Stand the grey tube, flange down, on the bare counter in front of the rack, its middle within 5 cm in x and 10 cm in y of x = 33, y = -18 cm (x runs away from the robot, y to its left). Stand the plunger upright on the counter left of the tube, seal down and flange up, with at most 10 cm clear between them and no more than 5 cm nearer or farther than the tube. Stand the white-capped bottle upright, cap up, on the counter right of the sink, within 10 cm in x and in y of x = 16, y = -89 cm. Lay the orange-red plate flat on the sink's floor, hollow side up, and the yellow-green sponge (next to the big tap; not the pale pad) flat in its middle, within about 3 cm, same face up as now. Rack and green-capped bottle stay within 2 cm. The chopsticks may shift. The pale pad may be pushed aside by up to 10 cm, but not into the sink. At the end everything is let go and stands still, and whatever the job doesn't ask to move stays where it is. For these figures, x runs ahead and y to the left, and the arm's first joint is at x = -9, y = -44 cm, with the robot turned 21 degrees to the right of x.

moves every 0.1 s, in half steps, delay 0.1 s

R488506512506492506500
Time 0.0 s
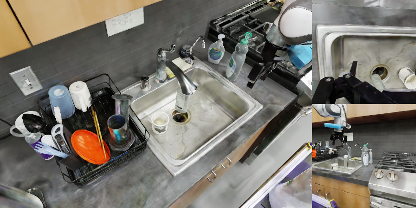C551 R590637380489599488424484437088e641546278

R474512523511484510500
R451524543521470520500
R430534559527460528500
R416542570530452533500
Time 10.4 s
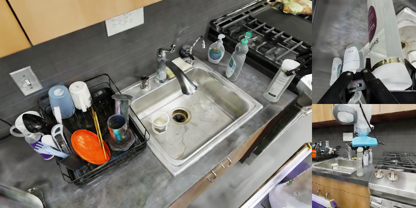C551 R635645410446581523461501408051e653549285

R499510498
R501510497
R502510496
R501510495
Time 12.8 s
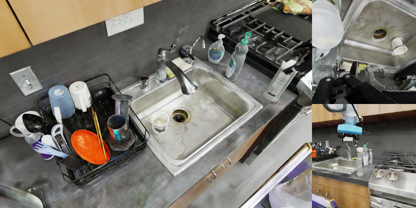C551 R614629394445582514459488409088e650553266

R355488408487520501500
R356488412488520503500
R355490415488520503500
R353492419488520503500
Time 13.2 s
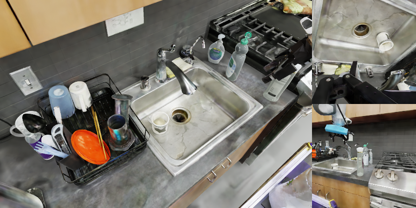C551 R591628381445583509455480413088e650557259

R349494428488520500500
R348496435488518500500
R347500448488518500500
R349504458487518501500
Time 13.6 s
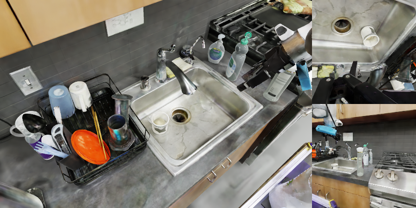C551 R567627370444583506451473417088e651558257

R346510474487516501500
R344514485486516499500
R338516502487514498500
R331514514487514498500
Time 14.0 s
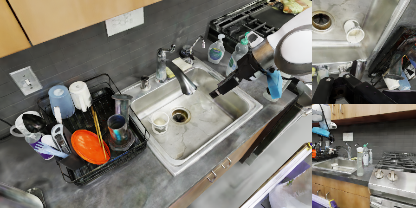C551 R547629363443582504448467421088e650554264

R324518527487514498500
R321520536487512498500
R317524545487512498500
R314524552486512499500
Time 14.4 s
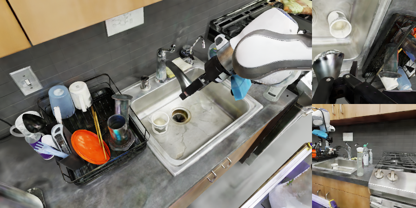C551 R521632363443582501445463425088e635545281

R313524555487512501500
R313522555487512501500
R329518550489512502500
R345514545490510503500
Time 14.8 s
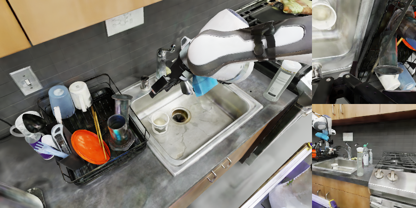C551 R496637368444583497443459429088e616543298

R377506540493510504500
R403498533495508503500
R437490527498508501500
R462482518500506500500
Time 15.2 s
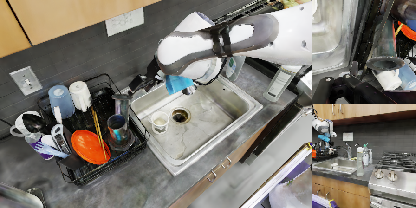C551 R480641372443582495441455433088e603546308

R479478512
R488478507
R491478505
R493480504
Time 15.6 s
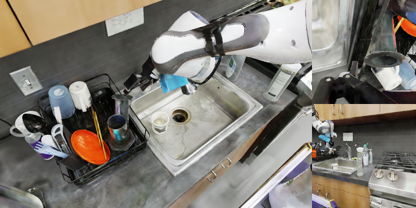C551 R477641374443582495441455433088e600547310

R495484503
R499488503
R502494503
R505498504
